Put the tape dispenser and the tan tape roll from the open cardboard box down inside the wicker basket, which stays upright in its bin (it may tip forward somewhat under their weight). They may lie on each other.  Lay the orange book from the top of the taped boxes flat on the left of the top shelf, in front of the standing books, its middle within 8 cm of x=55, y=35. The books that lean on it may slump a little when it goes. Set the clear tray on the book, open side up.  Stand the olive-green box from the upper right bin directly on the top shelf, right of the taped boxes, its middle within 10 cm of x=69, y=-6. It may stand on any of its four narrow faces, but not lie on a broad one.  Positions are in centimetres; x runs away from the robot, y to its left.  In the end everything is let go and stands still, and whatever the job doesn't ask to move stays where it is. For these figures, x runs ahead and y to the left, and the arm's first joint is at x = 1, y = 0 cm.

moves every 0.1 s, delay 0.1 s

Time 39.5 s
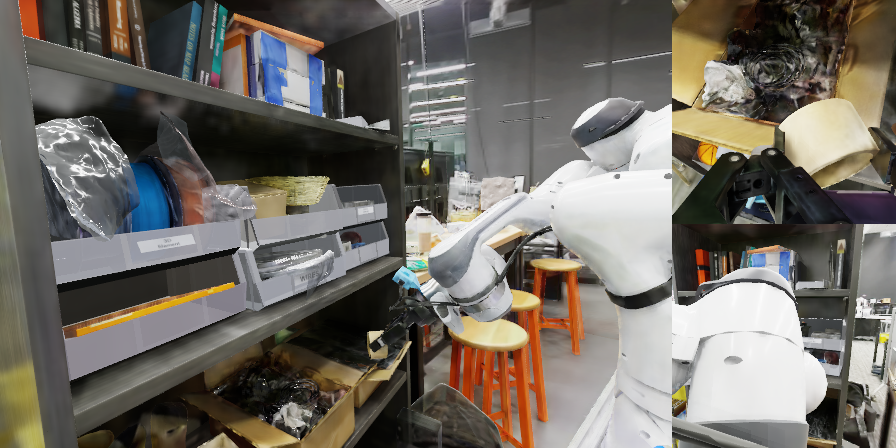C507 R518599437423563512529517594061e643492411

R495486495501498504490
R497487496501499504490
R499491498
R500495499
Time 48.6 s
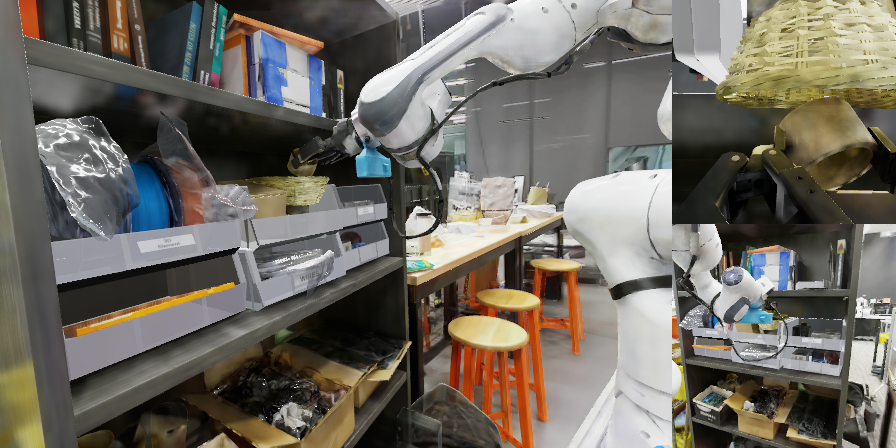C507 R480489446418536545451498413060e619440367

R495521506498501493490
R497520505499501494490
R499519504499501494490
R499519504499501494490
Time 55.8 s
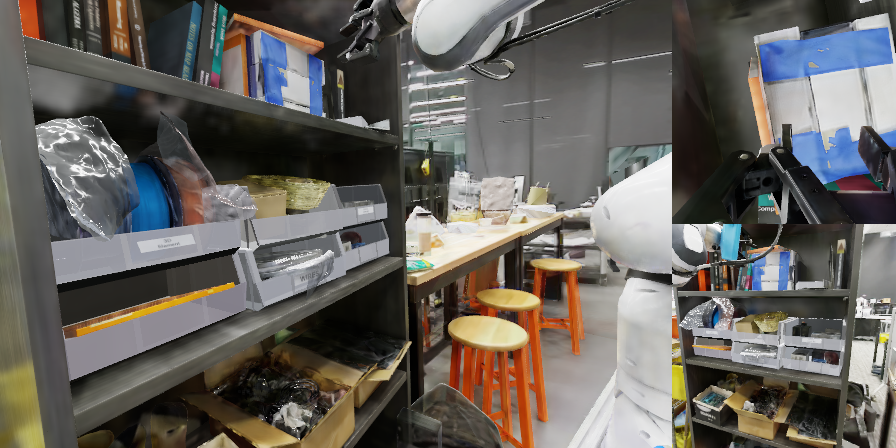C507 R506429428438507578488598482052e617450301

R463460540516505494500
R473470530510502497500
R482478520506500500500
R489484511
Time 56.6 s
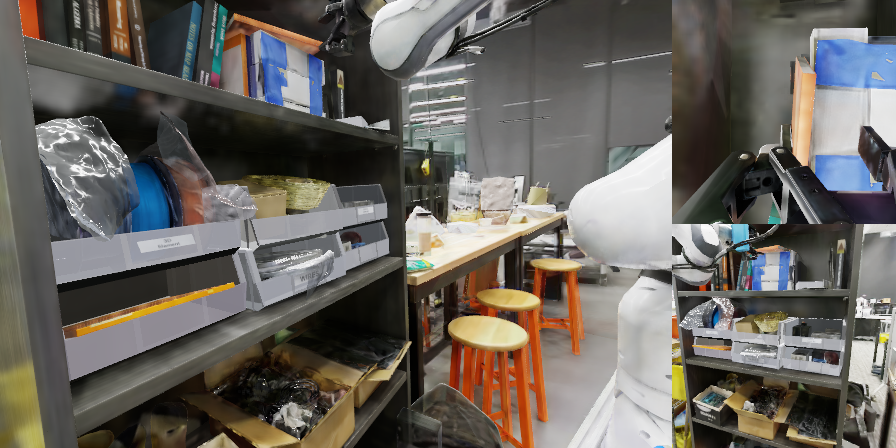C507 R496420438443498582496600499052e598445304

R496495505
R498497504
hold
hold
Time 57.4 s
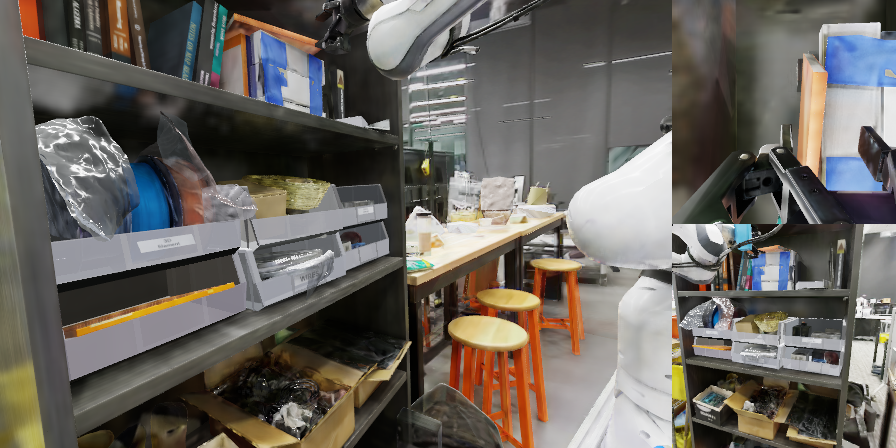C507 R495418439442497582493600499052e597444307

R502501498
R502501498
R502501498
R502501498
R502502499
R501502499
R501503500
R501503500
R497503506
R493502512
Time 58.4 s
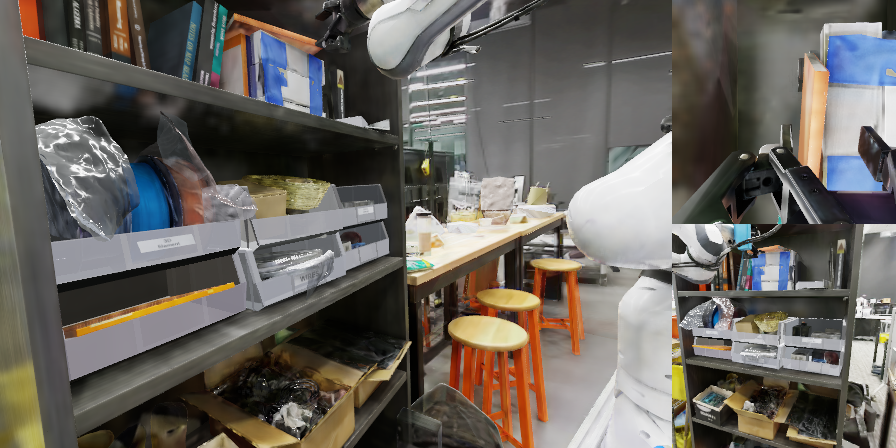C507 R495418439442497582493600499052e597444307

R486500521
R480499528
R476495531
R475492532
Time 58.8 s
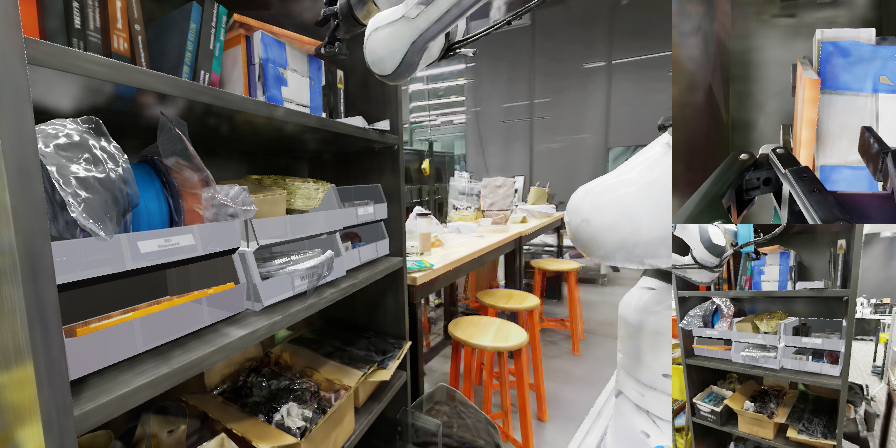C507 R494420443444498583495600499052e594443309

R477490528
R479490524
R484490517
R487490511
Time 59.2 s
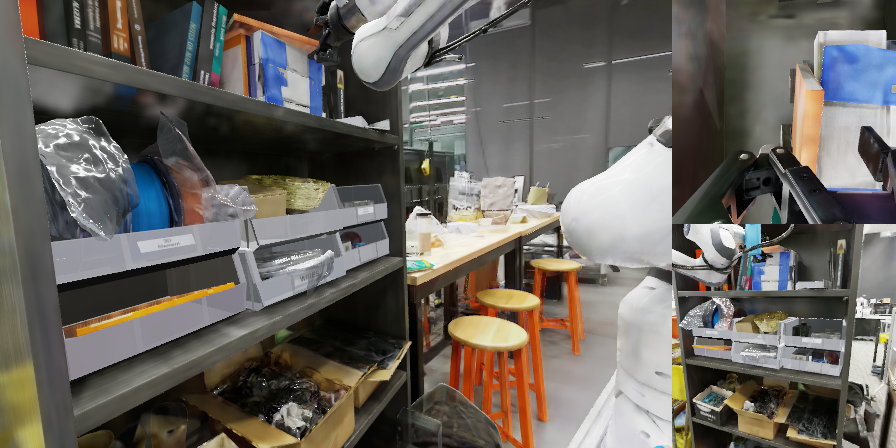C507 R489420449444499583495600499052e589442314

R490490507500499502460
R491491505500499502460
R492492505500499501460
R493493505500499501462
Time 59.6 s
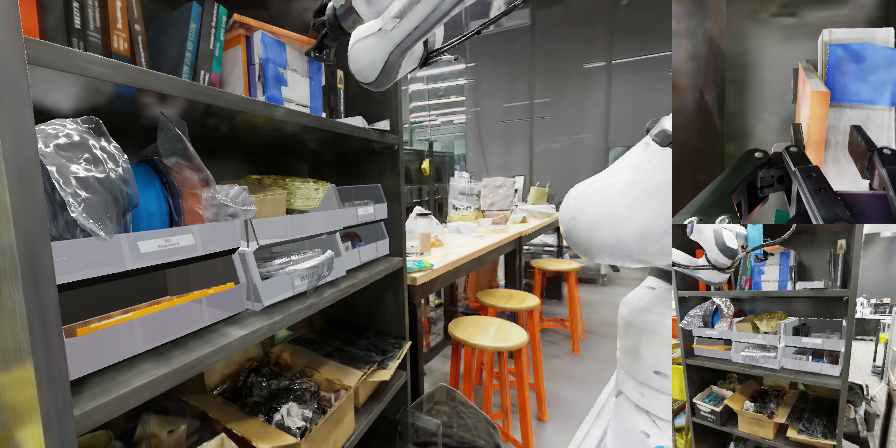C507 R488419450443498582495600499033e587441316

R494494505500499501472
R495497505500499501482
R497495503500499501487
R498491501500499502487
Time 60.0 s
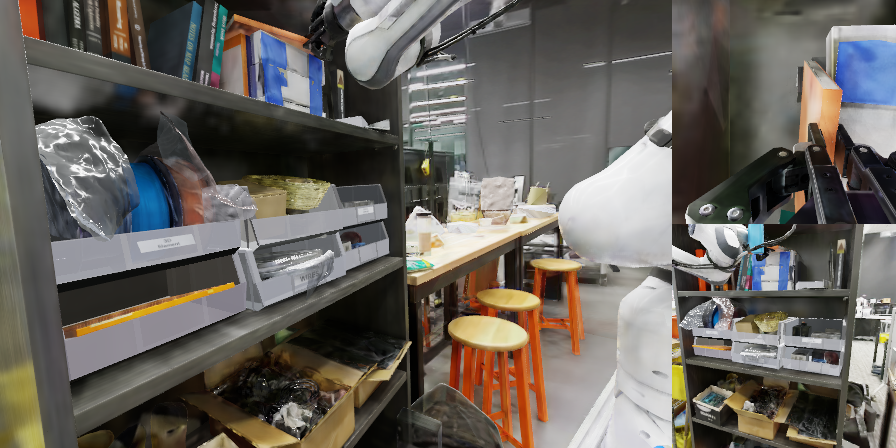C507 R487418451443498582494600499013e587441317

R501486498500499502487
R505481495500499503490
R512478489500500503490
R519475484501500503490
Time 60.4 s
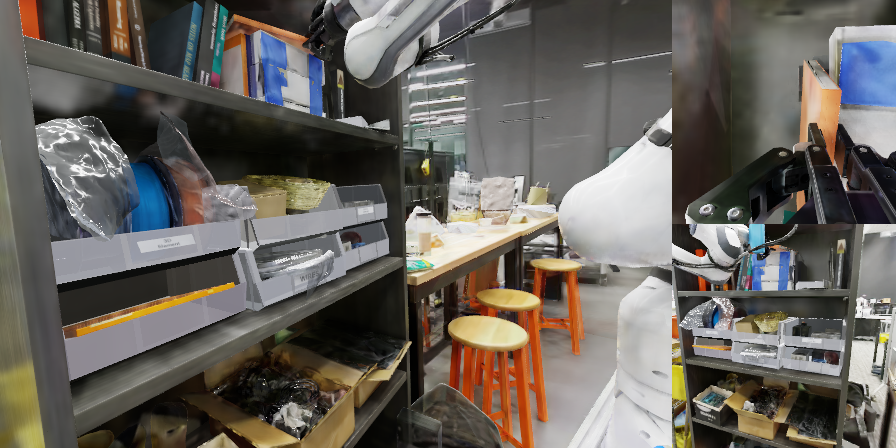C507 R487417452443497582493600499013e587440318

R529477477
R536481472
R532488474
R534495473
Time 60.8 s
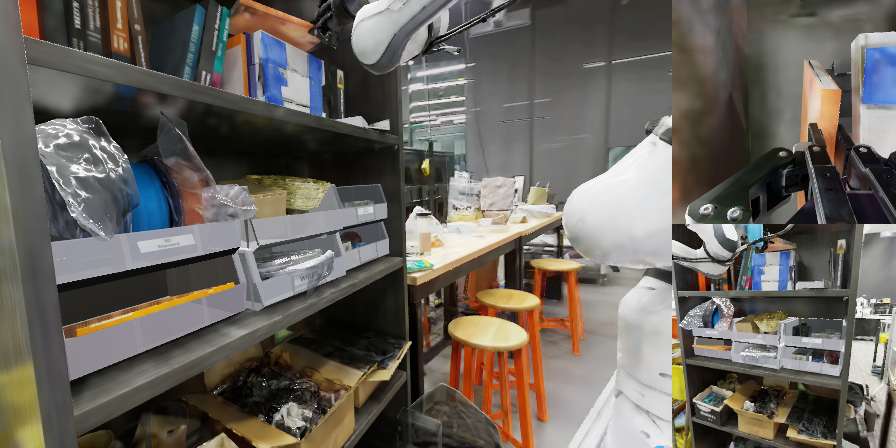C507 R492411449442495582490599499013e592440316

R533499474
R533501475
R532501476
R526501481
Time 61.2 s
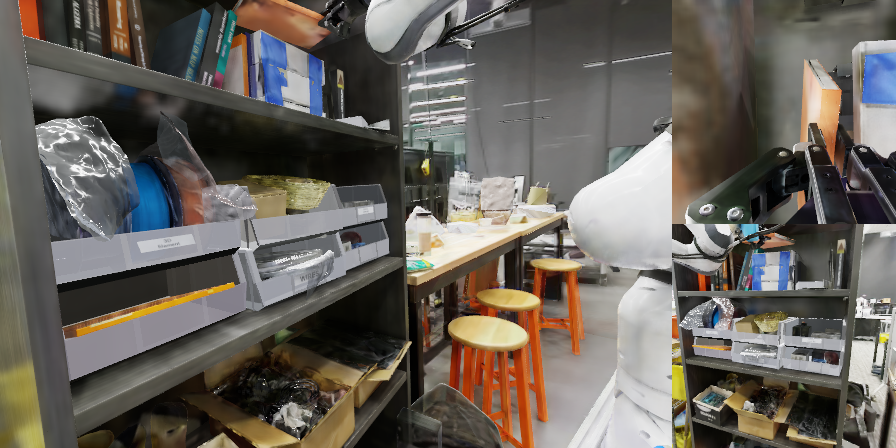C507 R498409444443495582489599499013e598441312

R523502482
R521502484
R521502484
R521501485
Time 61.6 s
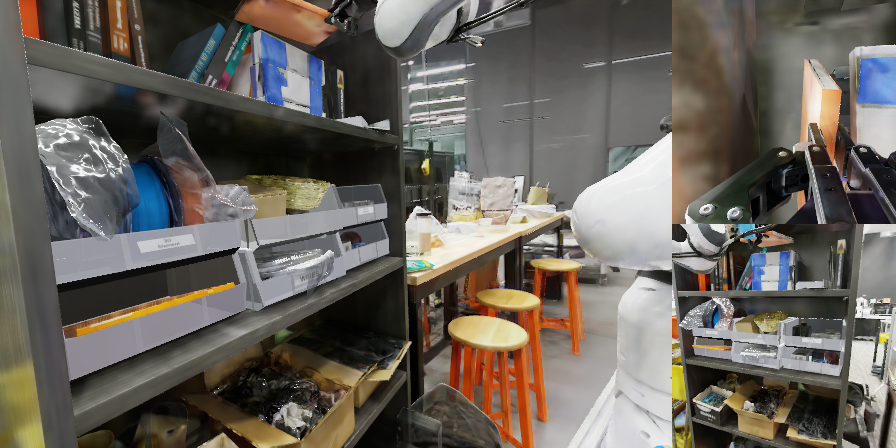C507 R501409442443495582489599499013e602443310

R521501485
R521501485
R520501486
R518501488
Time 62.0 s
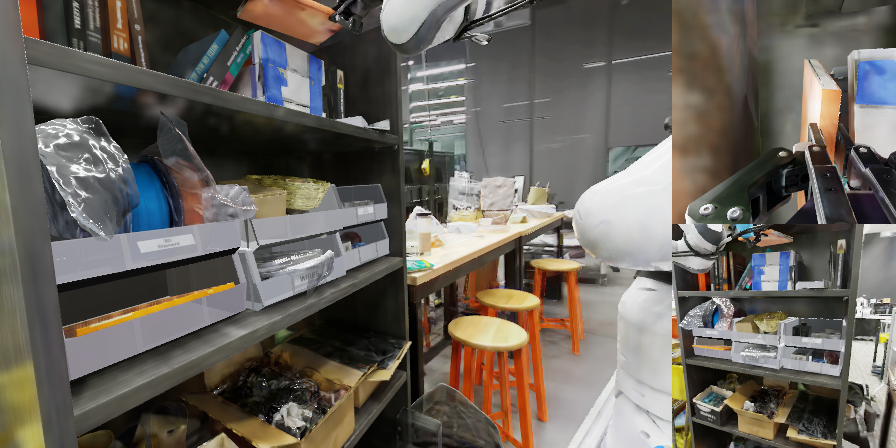C507 R503409440443495582490599499013e604443308

R515501489
R514501490
R513501491
R512501491
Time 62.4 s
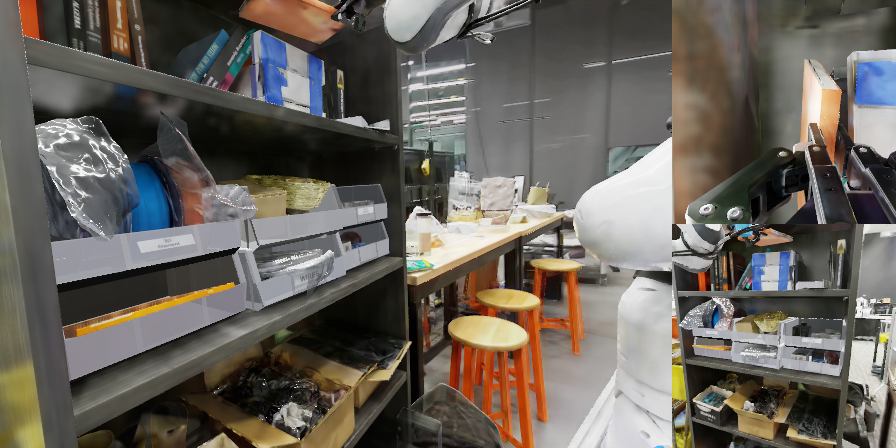C507 R505409439443495582490599499013e605444307

R511501492
R508501494
R504501496
hold
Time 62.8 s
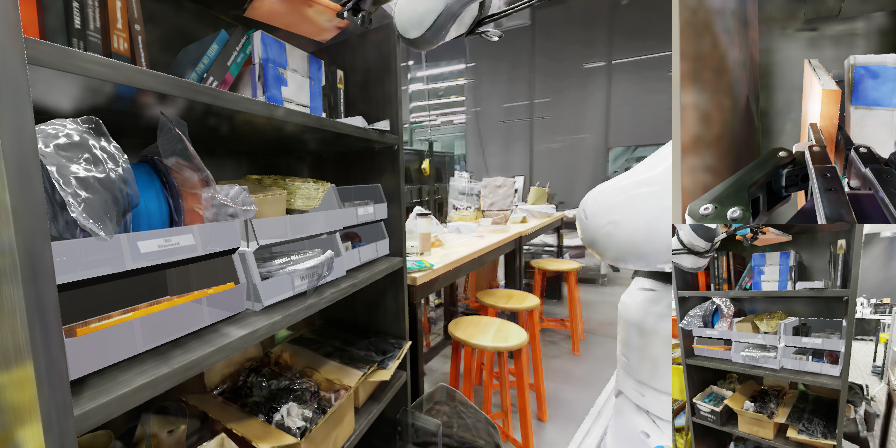C507 R508409437443495582491600499013e608445305

hold
R498500502
R498499502
R498499502
R498499502
R498499502
R498499502
R498499502
R498498502
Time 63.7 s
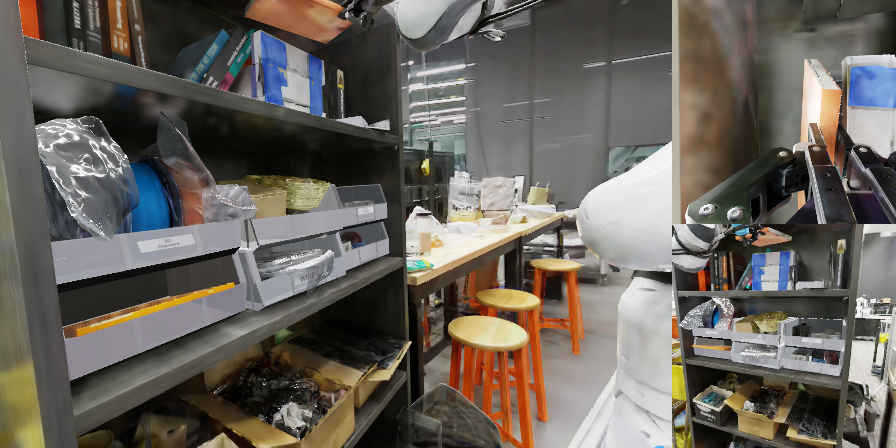C507 R508410437443495582491600499013e609446305

R498498501
R498497501
R498497500
R499497500
R499497500
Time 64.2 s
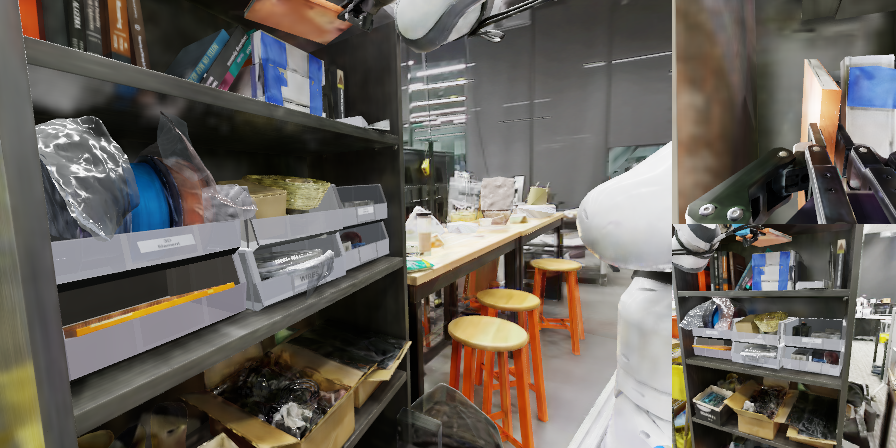C507 R508410437443496582491600499013e608445305

R499498500
hold
hold
hold
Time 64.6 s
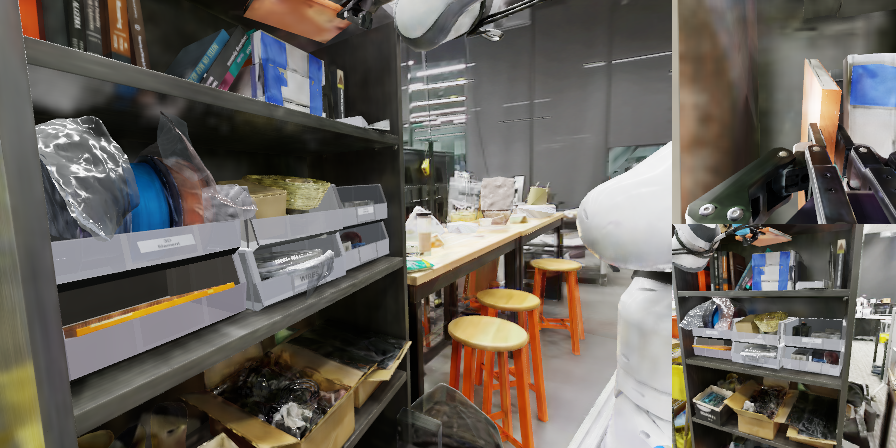C507 R507409437443495582491600499013e609445305

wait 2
R500499487500496501490
R499499472500491501490
R495499458500488501490
R493501448500487501490
R493506447499488500490
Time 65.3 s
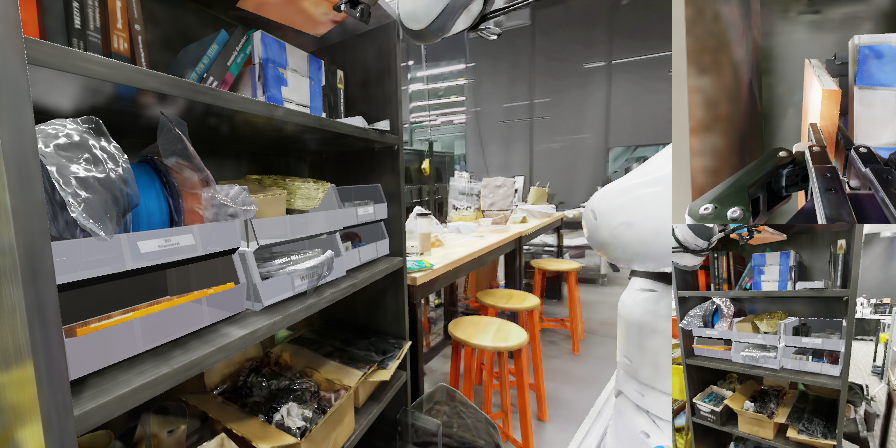C507 R505407431438494578490599499013e613446306

R491511448498490499490
R490514450498491499490
R489515452498492499490
R486521453498493498490
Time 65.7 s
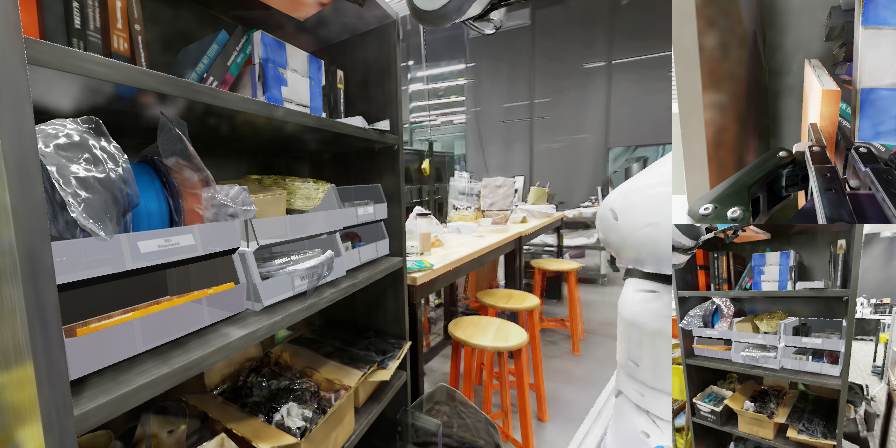C507 R500406417429493571489599500013e621448305

R484526455497493498490
R486528461496495499490
R488536468496496499490
R489543475496497499490
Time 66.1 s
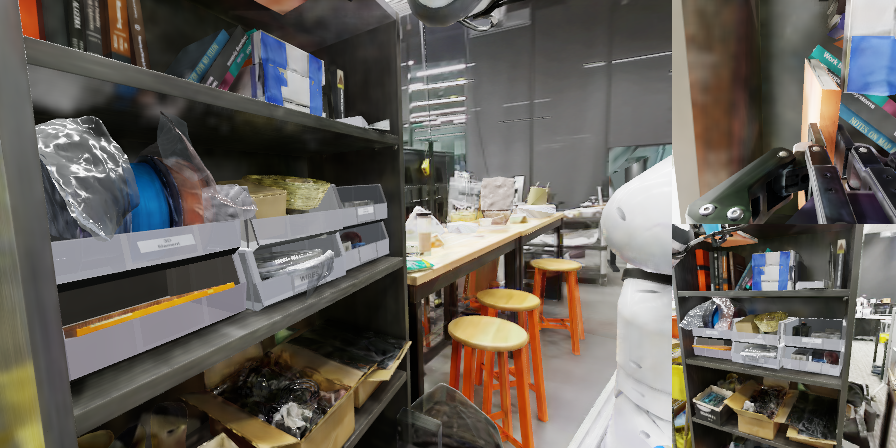C507 R493410405425494565492600501013e623450303

R491546479497498499490
R491548483497499499490
R492548486
R493548487499501500490
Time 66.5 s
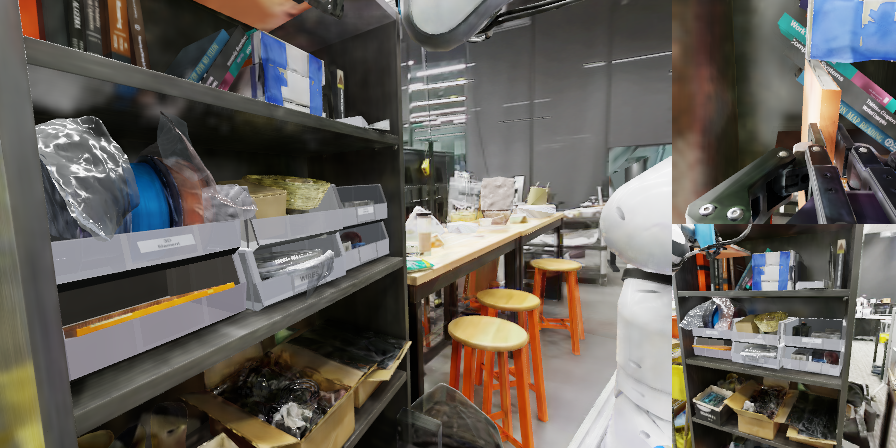C507 R487422398422498563497600499013e622451300

R493548488499501500490
R494548488
R495546489499501501490
R495546490500501501490
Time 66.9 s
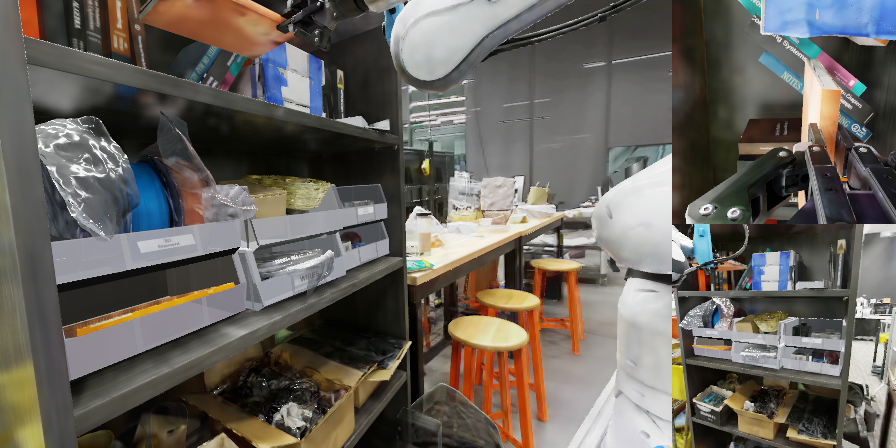C507 R480435394421500561500600499013e617453296

R495545492
R497540495500502502490
R498536499499502502490
R500530502499502503490
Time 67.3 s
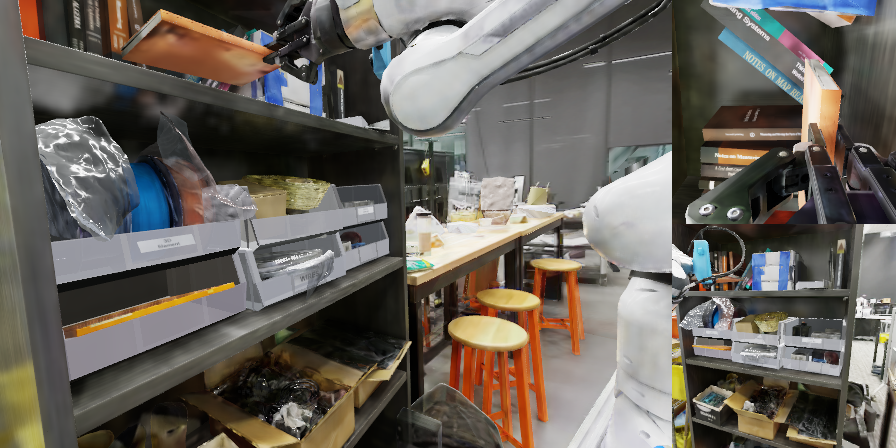C507 R475449391420502560502600500013e610454292

R502525503499502503490
R503519504499502504490
R505516504499502504490
R506514504499502504490
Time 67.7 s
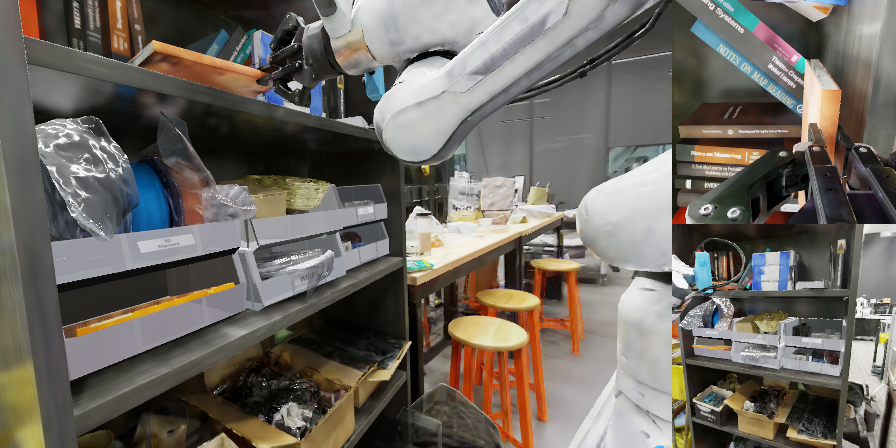C507 R472456390420502560503600500013e604456290

R507512504499502503490
R507511504499502503490
R508509504499502504490
R508511504499502503490
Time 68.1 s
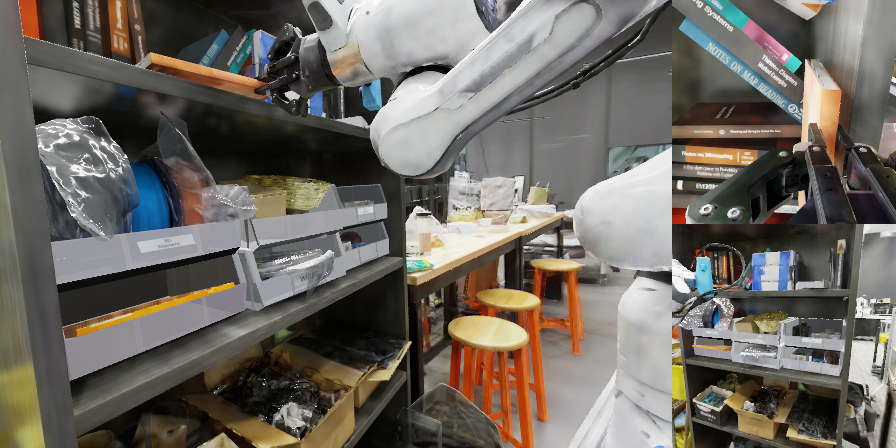C507 R471460391420502560502600500013e601457289

R508513504499502503490
R509512504
R510511503
R510510503
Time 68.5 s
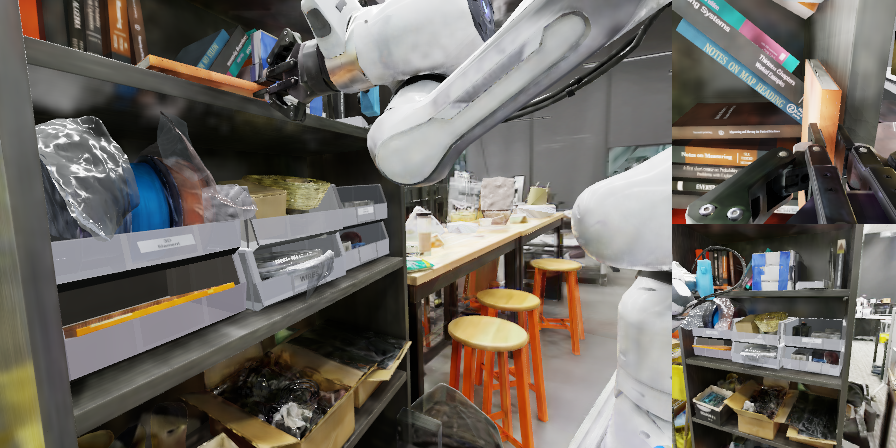C507 R470461391420501560500600499013e599457289

R510509503
R510509503
R510509503
R510508503
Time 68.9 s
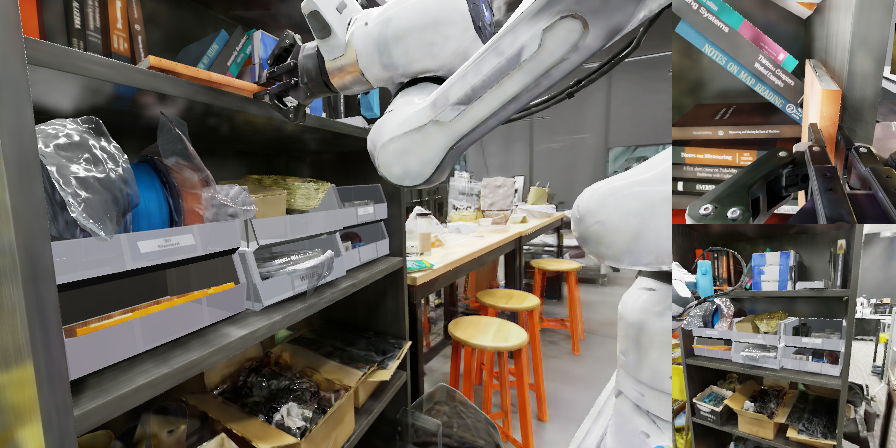C507 R470462391420501560500600499013e598457289

R510505503
R508503503
R506502503
R504502502
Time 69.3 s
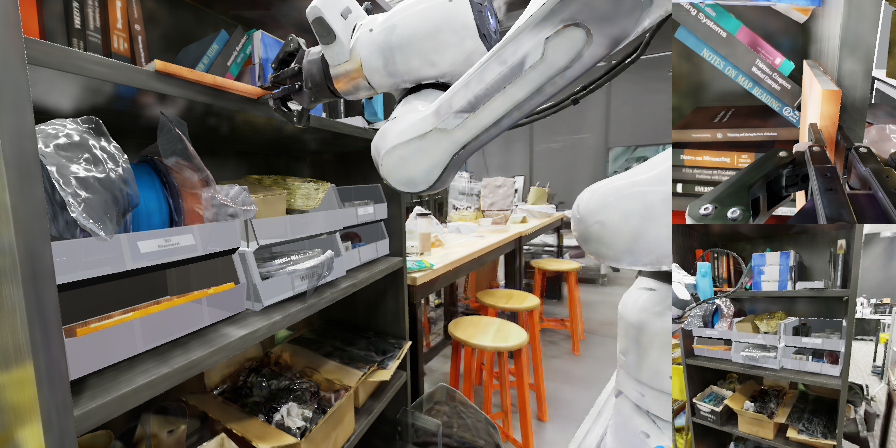C507 R472463391421500561499600499013e598458288

R502502502
R501502502
R500502502
R500502501
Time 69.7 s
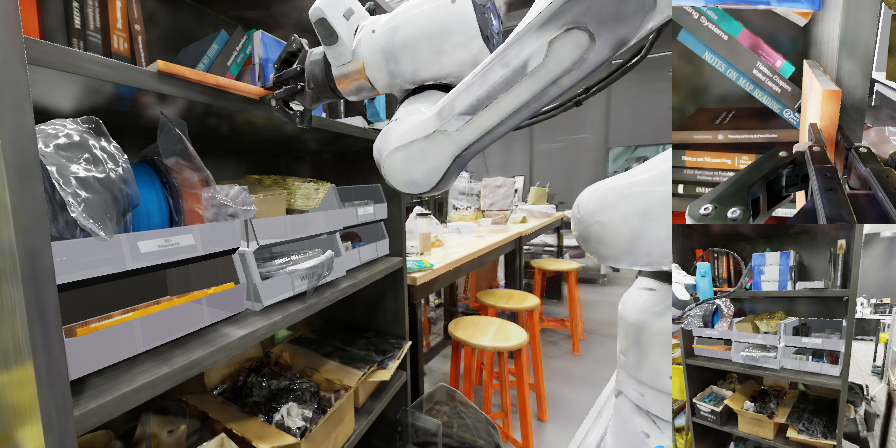C507 R473463391421499561499600500013e598459287

R500502501
R500502501
R500502501
R500502501
R500502501
R500502501
R500502501500500499534
R500502501500500499534
R500502501500500499532
R498497498501499500522
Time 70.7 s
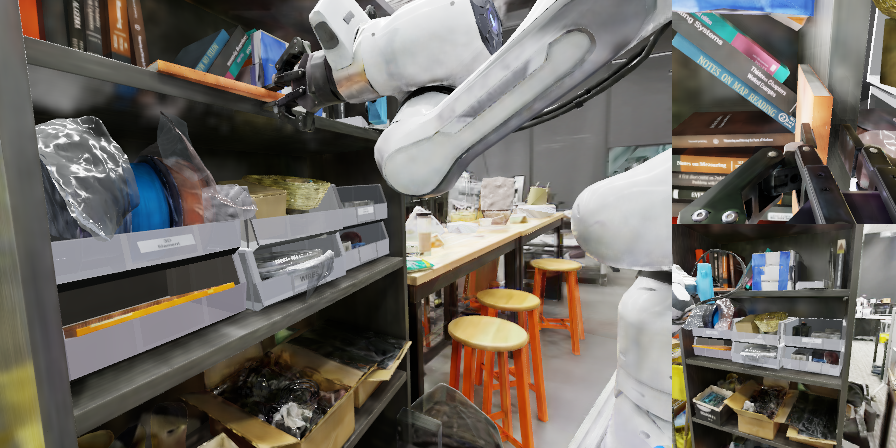C507 R473464393422501562500600499029e598459287

R496493495501498501513
R495492495
R495492495
R496493495
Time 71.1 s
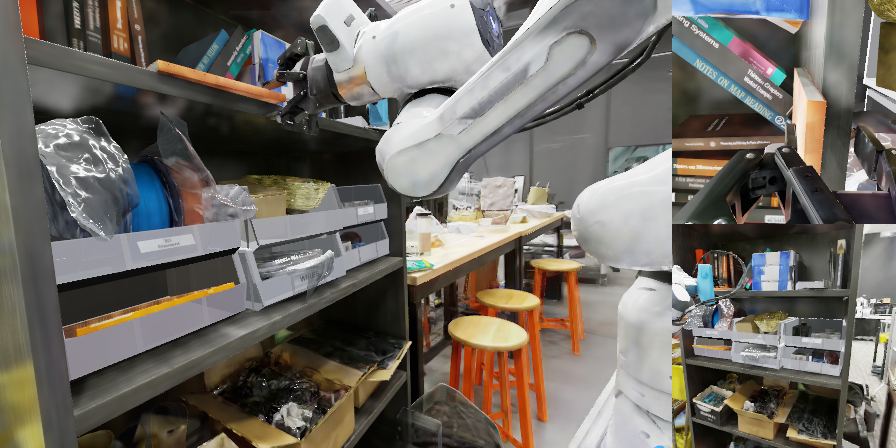C507 R474465393422501563500600498046e598459287

R496494496
R498497497
R498499498
hold
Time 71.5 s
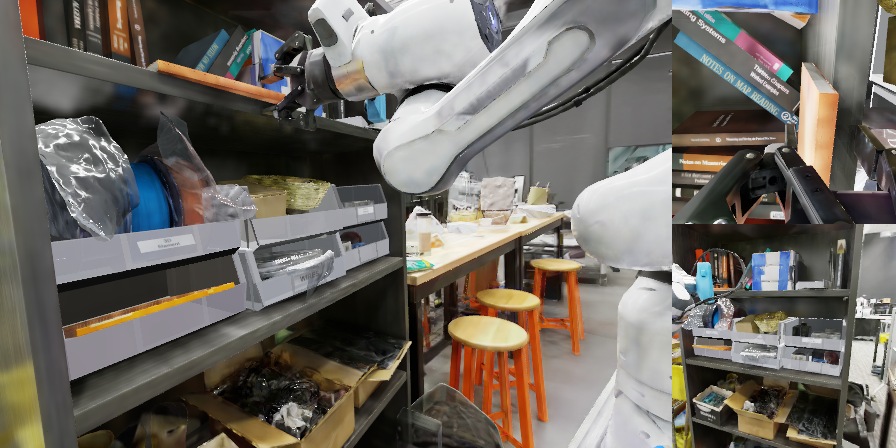C507 R473463392422500562499600499046e598459287

hold
hold
hold
hold
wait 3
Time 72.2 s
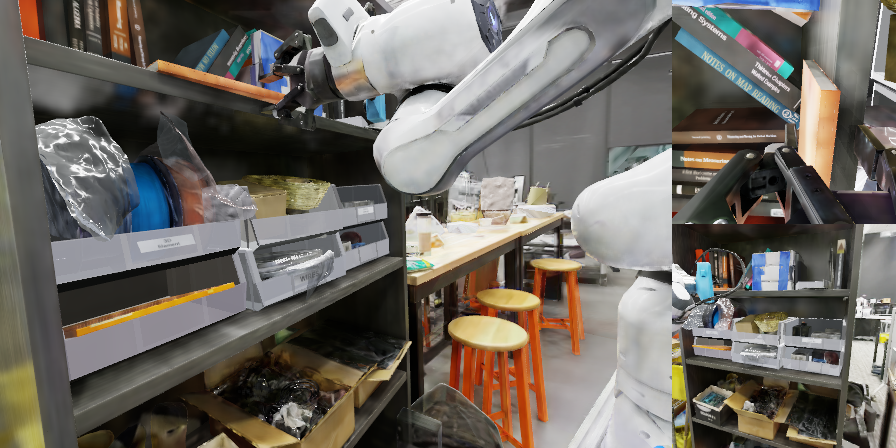C507 R473463392421500561499600499046e598459287

hold
hold
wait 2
R509499496
R517499492
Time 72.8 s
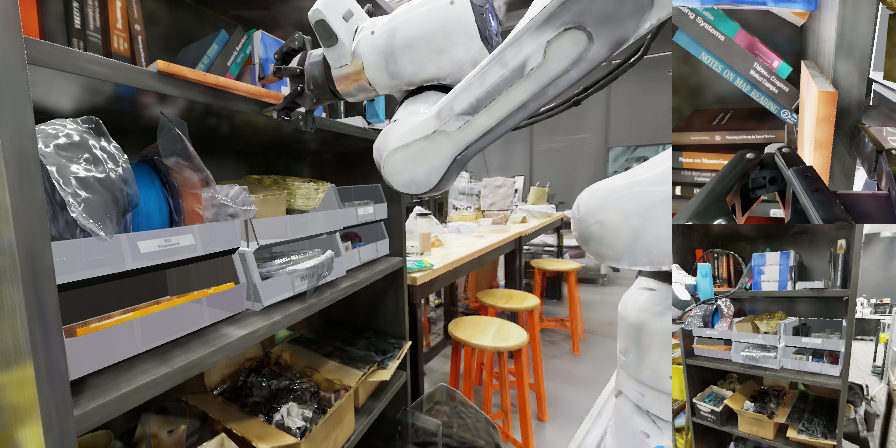C507 R473463392421500561499600499046e599458288

R529498494501501497508
R540499497501502495508
R546498509501503492505
R548497518501503490500
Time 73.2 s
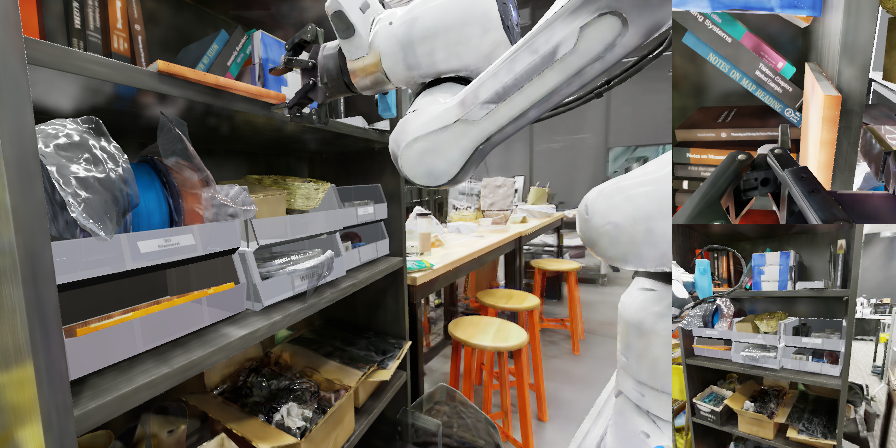C507 R478461391420501560501600499054e606457289

R541498520501503490500
R537498525500503489500
R534498528500503488500
R534497531500503488500
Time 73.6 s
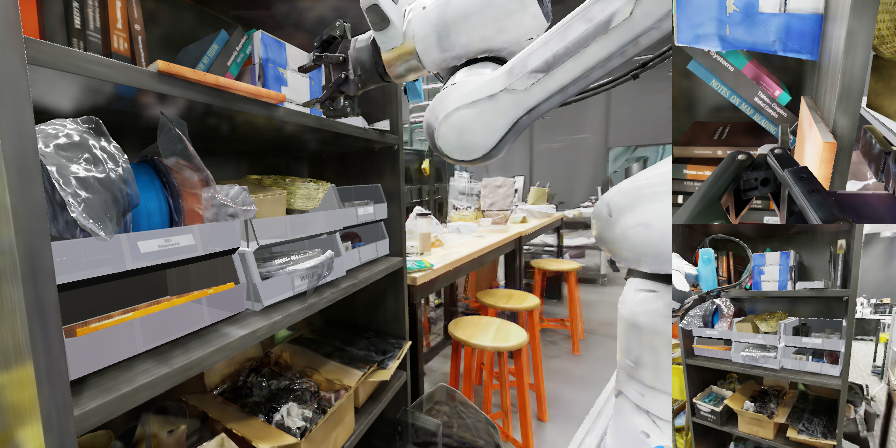C507 R490459398422507562510600500054e620455295

R534496533500502487500
R533495533500501487500
R531493533500501487500
R529490533500501487500
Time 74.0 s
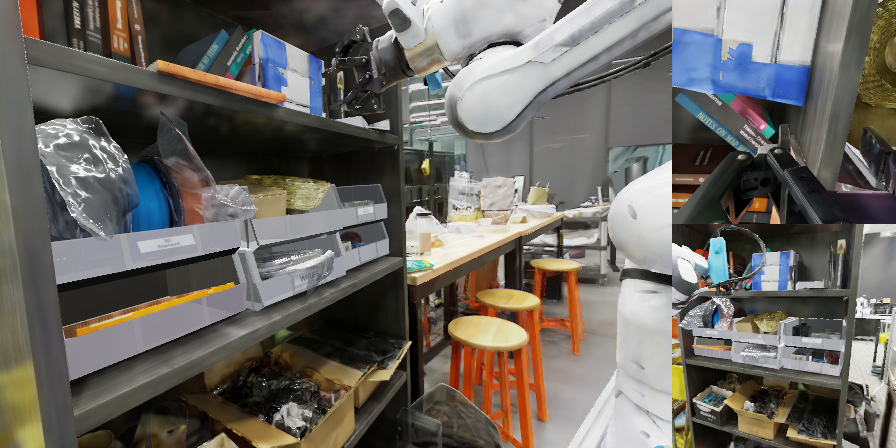C507 R500458409424516563521598501054e631453303

R528488533501501487500
R528487533501500488500
R527487534501499488500e533503535
R527488535501498487500
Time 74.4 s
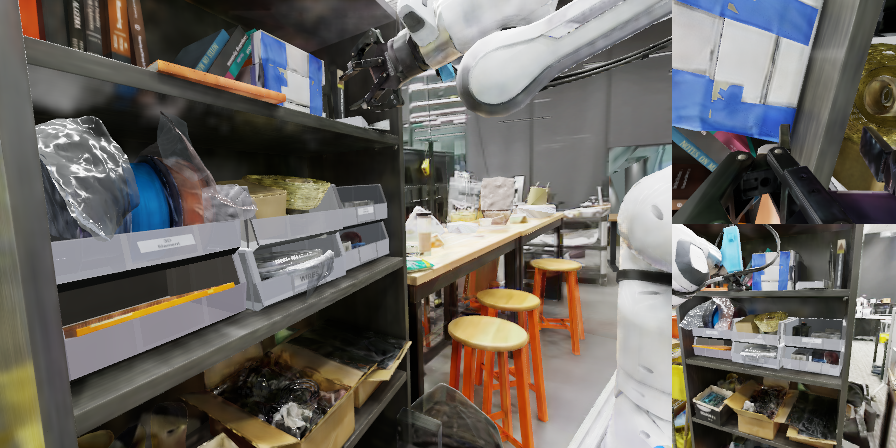C507 R509456420427524564533595502054e640453312

R525489535500497488500
R523488537501495488500
R520489538501494488500
R519489539501493488500
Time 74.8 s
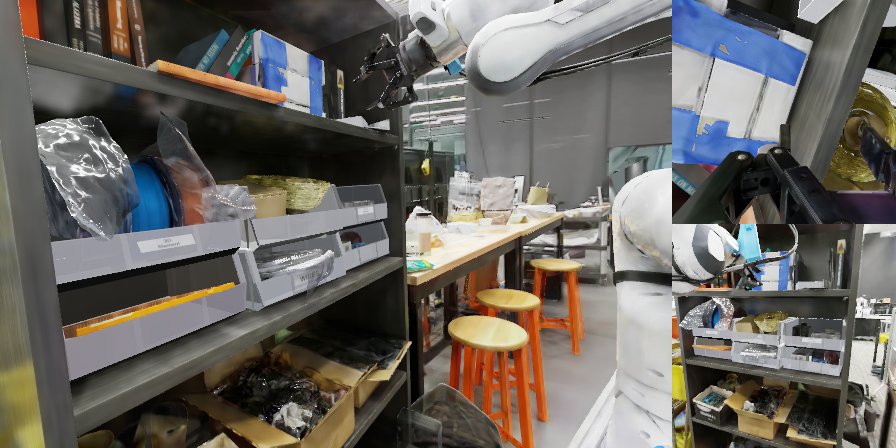C507 R517455432429531563543590505054e648454323

R517489540501492488500
R517489541501492488500
R516489541501491488500
R516489541501491488500
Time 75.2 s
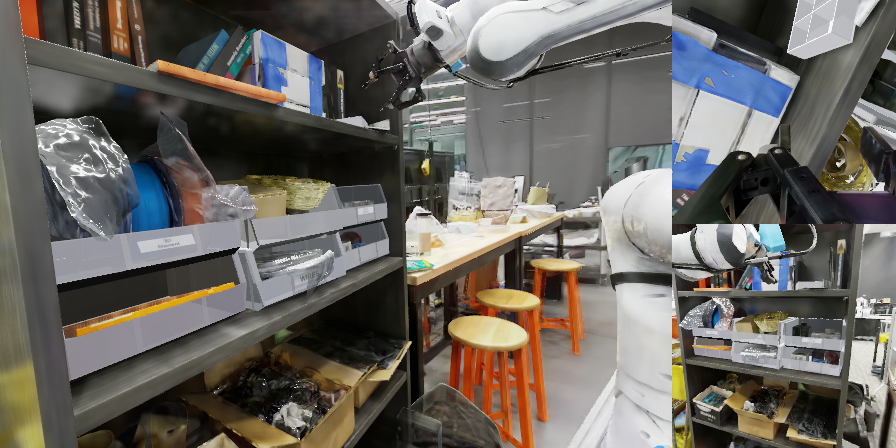C507 R523453445429538559553584510054e654455336

R515488542501491488500
R515488541501491489500
R512489540500492490500
R508490537499493491500
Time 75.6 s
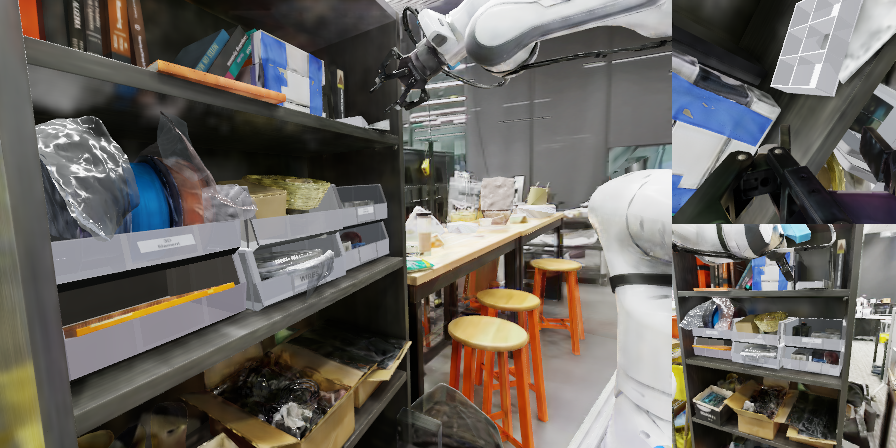C507 R529452458429545555562577516054e656456347

R505490532498494493500
R502491526498495494500
R500491516497496496500
R499492513497497497500
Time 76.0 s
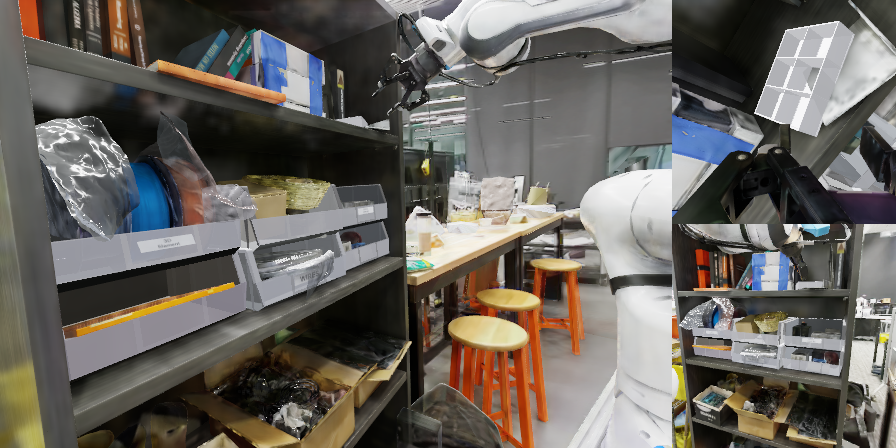C507 R531451469431550552567572520054e655456356

R498493510496498498500
R498494510496498499500
R498495509496498499500
R498495508496498499500
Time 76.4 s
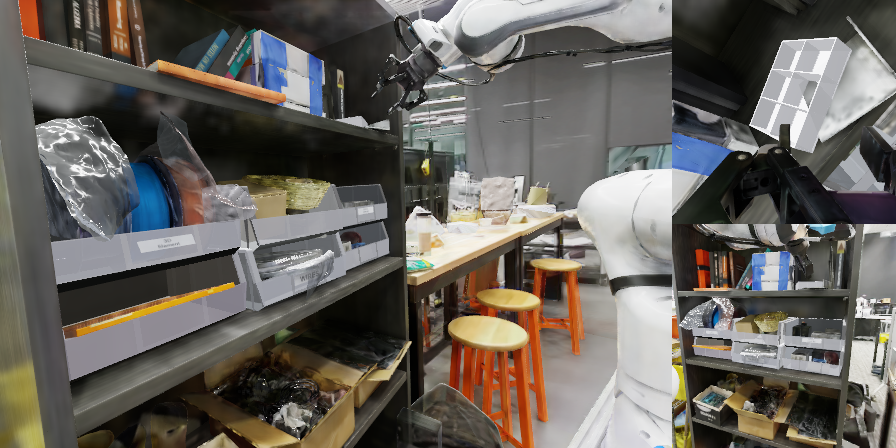C507 R531451473432552552569570520054e653454359

R498495507496497499500
R498494507496497500500
R498494505496498500500
R498494502497498500500
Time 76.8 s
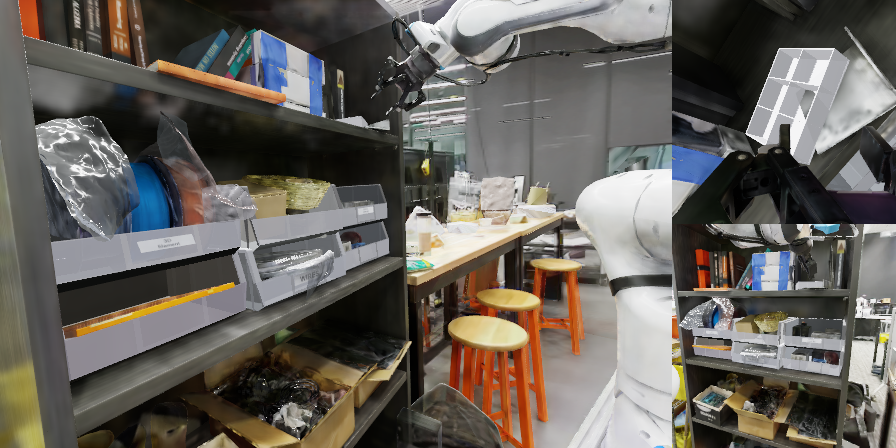C507 R531451476433553551570569521054e651454361

R499495499497498501500
R499495497497498501500
R499496497496498501500
R499496497496498501500
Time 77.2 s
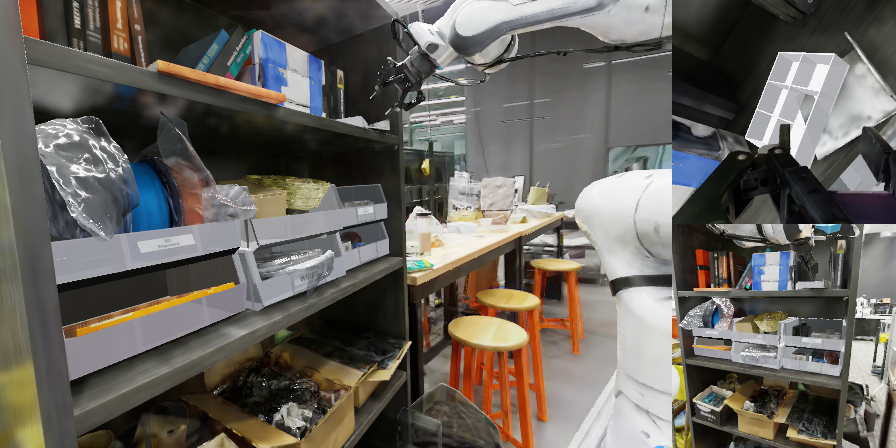C507 R531451477433554551570568521054e650453362

R499496497497498501500
R499497498
R500498498
hold
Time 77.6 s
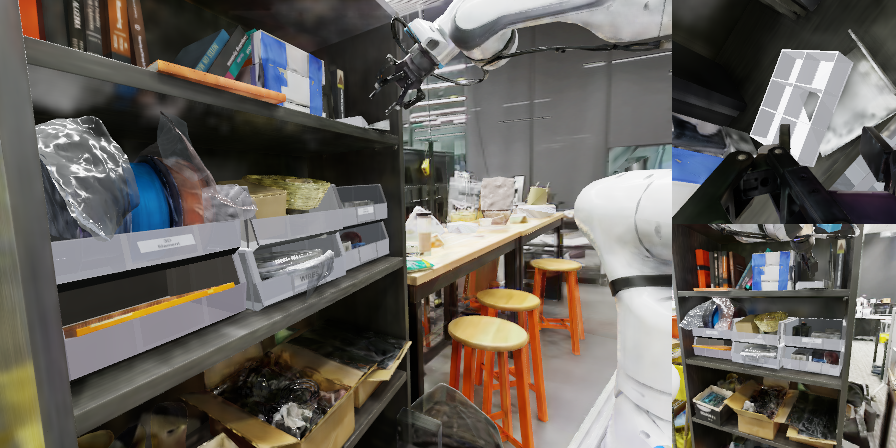C507 R531450476432555549569569520054e650453362

hold
hold
hold
R492499507501497496500
R484497515501495491500
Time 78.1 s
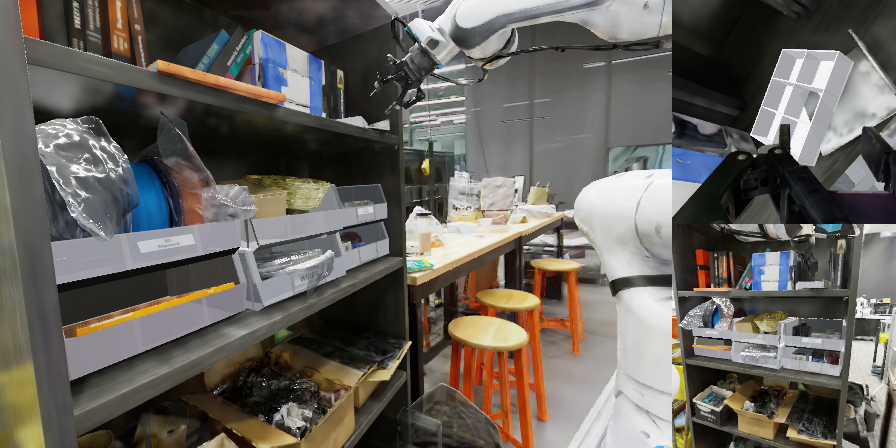C507 R531450476432555548570569520054e649453363

R474493525502492486500
R466490533503492483500
R469489531503494484500
R468488534504495484500
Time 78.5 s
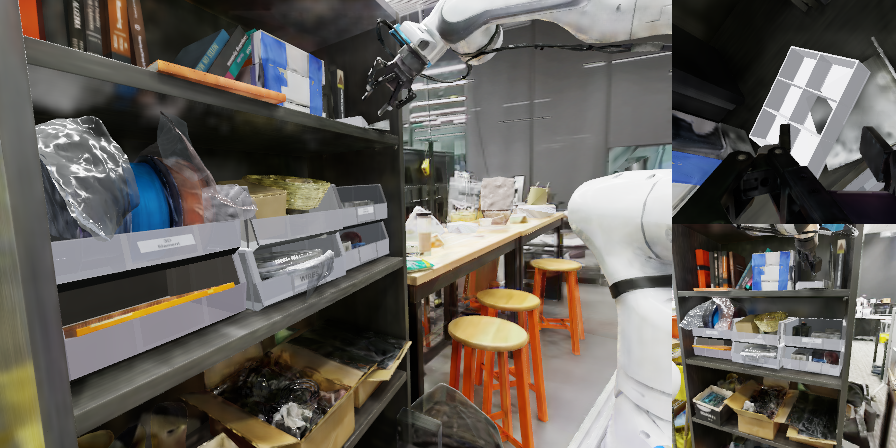C507 R524450481434562542574561527054e643452371

R469489537504496484500
R478490531504498487500
R477493533504499489500
R476495534504499490500e453497525
